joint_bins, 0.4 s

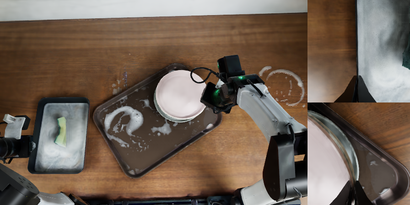R joints 6 98 63 -43 -12 34, 338 -173 69, 18 24 -95, -40 -87 -29, 5. L joints 50 96 54 -47 18 52, 212 426 40, 24 -19 -95, -3 -98 19, 3. Camera 32 21 894, 35 -1 -93, -3 -100 0

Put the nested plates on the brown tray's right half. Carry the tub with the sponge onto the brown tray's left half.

128 128 128 128 128 128 0 128 128 128 128 128 128 0
